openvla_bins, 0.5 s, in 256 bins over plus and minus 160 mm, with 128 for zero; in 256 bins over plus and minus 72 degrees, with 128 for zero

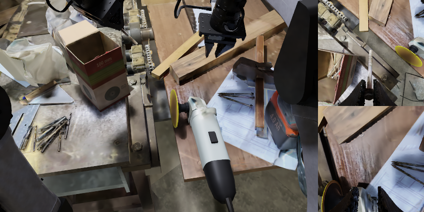R 133 -134 652, -9 53 85, 100 9 5, 23. L -85 -169 532, 34 28 90, 75 49 -44, 11. Camera 567, -6 -64 -77

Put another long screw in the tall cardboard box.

142 148 129 119 107 87 61 65 101 160 128 117 137 0
